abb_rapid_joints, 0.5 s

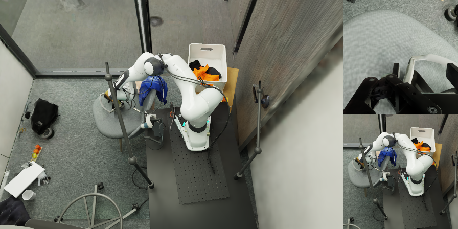R joints 31 71 29 -97 29 179 52, 597 -329 -13, 51 13 -85, 65 -70 29, 66. Camera 224 604 1586, -4 -45 -89, -100 10 0
MoveAbsJ [30.9,71.4,29.2,-97.2,28.7,179.2,51.9], vmax, fine, tool0;
g_MoveTo 65.6;

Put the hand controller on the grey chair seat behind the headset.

MoveAbsJ [24.0,59.4,31.1,-107.1,18.4,162.0,38.7], vmax, fine, tool0;
g_MoveTo 65.1;
